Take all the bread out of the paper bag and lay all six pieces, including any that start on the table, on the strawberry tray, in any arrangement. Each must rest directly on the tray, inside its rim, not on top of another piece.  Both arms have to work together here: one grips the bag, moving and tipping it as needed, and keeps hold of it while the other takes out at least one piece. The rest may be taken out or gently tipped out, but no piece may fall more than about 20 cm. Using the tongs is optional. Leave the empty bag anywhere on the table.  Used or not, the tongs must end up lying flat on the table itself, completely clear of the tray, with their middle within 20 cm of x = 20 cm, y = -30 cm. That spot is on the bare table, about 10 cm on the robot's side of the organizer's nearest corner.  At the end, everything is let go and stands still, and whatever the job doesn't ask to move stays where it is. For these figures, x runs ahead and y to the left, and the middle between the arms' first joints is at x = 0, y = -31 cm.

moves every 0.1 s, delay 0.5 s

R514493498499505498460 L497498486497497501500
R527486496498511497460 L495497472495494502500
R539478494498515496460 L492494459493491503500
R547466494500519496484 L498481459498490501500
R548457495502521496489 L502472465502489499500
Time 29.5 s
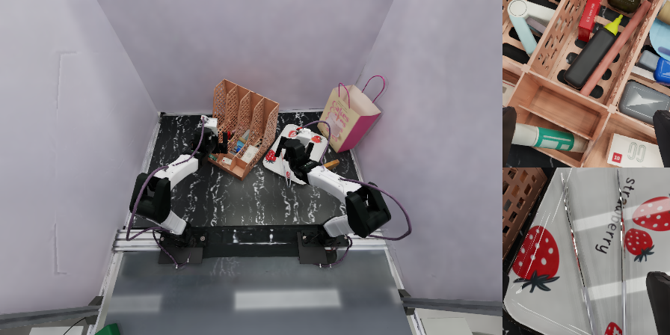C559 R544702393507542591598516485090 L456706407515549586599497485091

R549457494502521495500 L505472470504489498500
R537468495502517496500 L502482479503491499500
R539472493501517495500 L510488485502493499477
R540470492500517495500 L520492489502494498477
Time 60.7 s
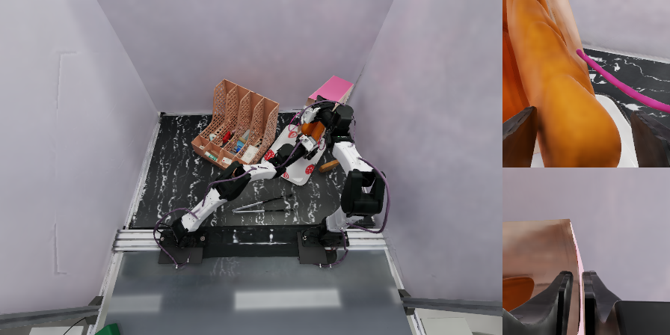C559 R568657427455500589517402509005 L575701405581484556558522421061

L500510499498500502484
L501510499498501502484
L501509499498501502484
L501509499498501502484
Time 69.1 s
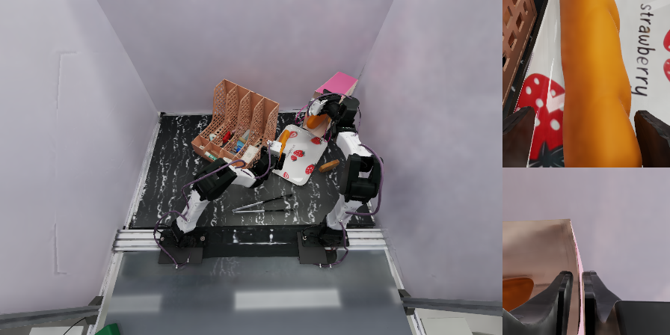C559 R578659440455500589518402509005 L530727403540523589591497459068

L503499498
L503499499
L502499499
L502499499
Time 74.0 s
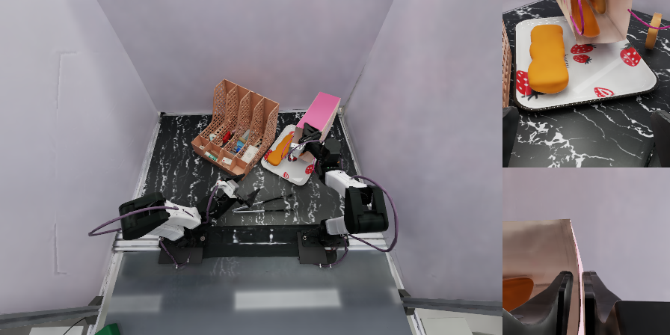C559 R555676405445499584502400500005 L498695348571481568569497427087

L496499498503500501500
L496499498503500501500
L496499498503500501500
L497499498503500500500
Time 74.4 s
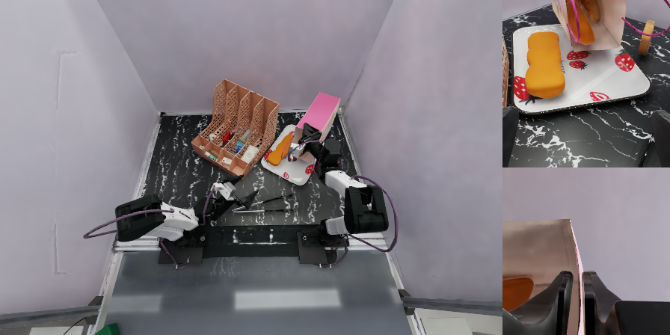C559 R555676405445499584502400501005 L497693346572478566567497426087

L498498499
L499496499
hold
hold
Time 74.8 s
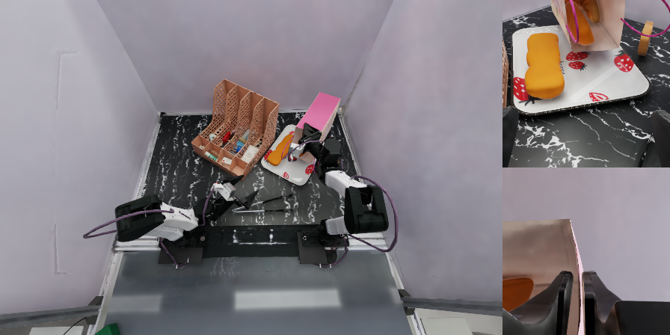C559 R555676405445499584502400501005 L497693345572477566567497426087

L501502500
L501503500
L501503500
hold
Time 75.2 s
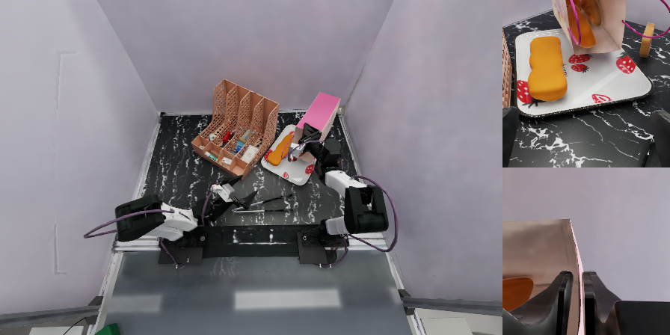C559 R555676405445499584502400501005 L496692345572475565567499426087

hold
hold
R493505501506501495496
R485509501513502490496
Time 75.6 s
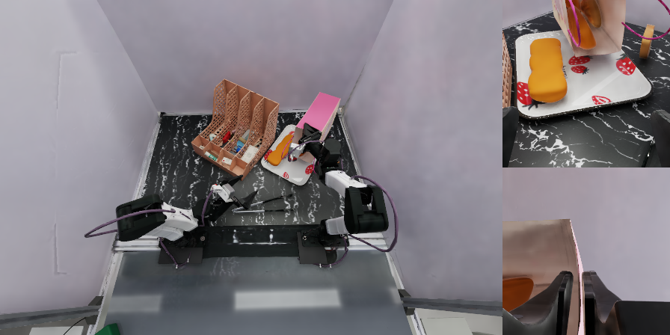C559 R555676405445499584502400501005 L496692345572475565567499426087

R480510502516503489496
R480508503516505489496
R483498503515505491496
R484488503516505492496
R482485499517503493496
R480485497517501494496
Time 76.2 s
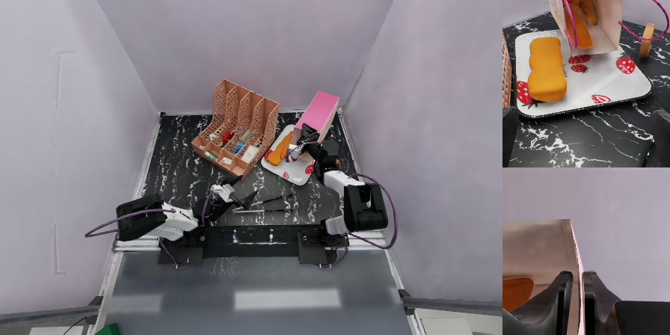C559 R554677405445498583501400498005 L496692345572475565567499426088

R485488487516501494496
R492490477516501494496
R497493469515502494496
R499494465515502494496
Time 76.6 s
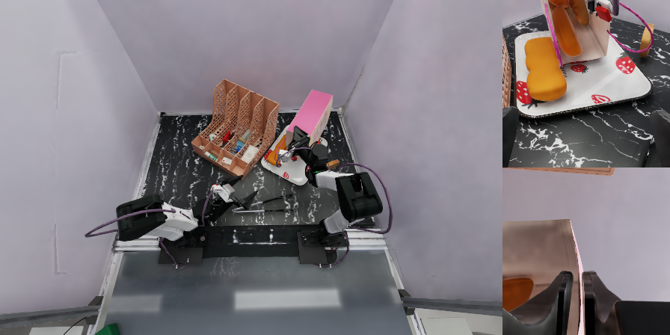C559 R545682406444495583491401488005 L496692345572475565567499426088

R499489464516502494496
R499482463518502495496
R499490465514500495496
R497501467509499495496
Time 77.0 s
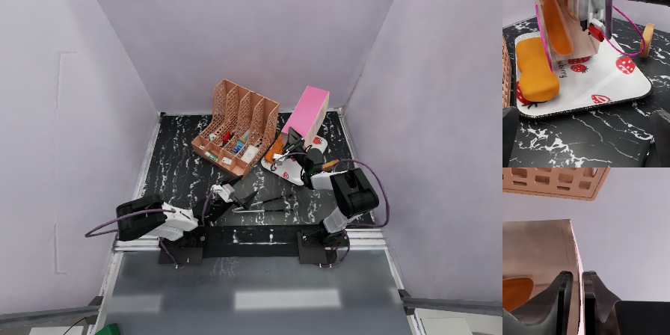C559 R539682402442490581486403478005 L496692345572475565567499426088

R499502477506499497496
R499497487505500498496
R501490494506501499496
R501490496506501499496
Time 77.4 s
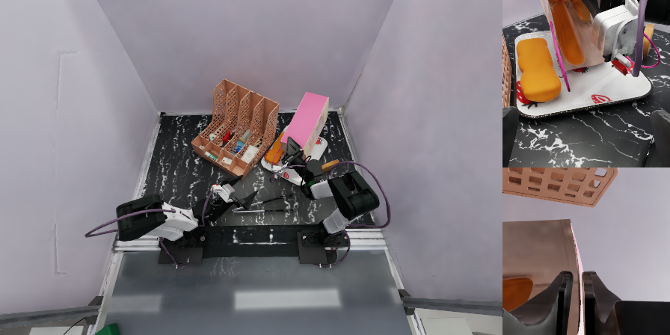C559 R538686394441489580481405474005 L496692345572475565567499426088

R501491496506501499496
R501491496505501499496
R501493502503500499496
R501496508
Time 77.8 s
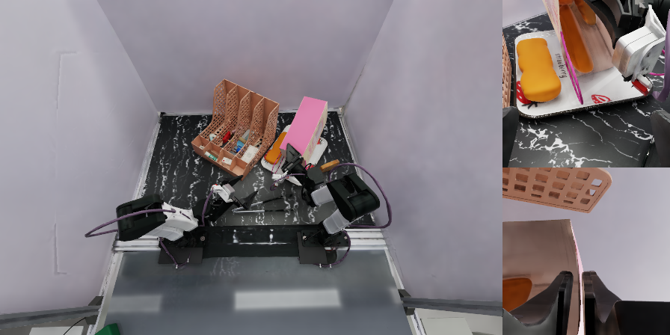C559 R537689386439489578479407470005 L496692345572475565567499426088

R503498515499499499496
R504499521497498499496
R509497530497499500496
R510498534495499500496
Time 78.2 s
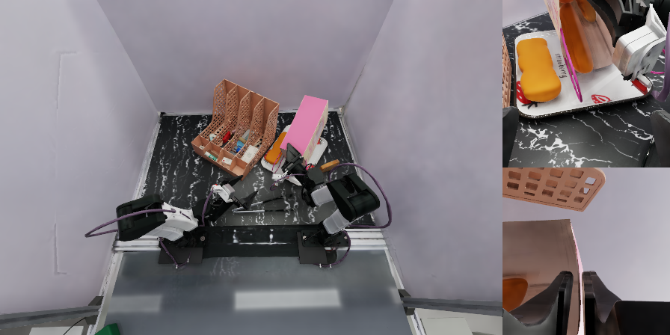C559 R537687386439487578478408468005 L496692345572475565567499426088

R509505536491498501496
R508512536487497501496
R511513539485497503496
R515513541484497504496
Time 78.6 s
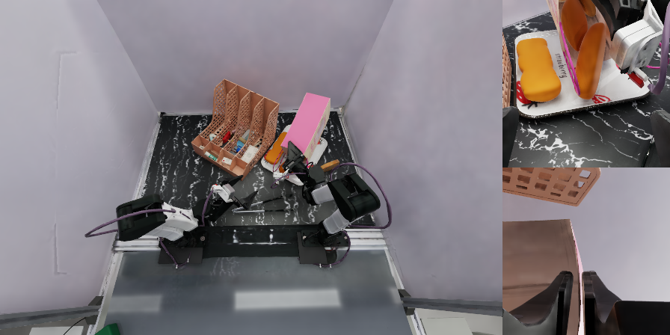C559 R538686387439486578478408466005 L496692345572475565567499426088

R520508543485498505496
R523505543487499505496
R517508533488499505496
R515512532486498505496
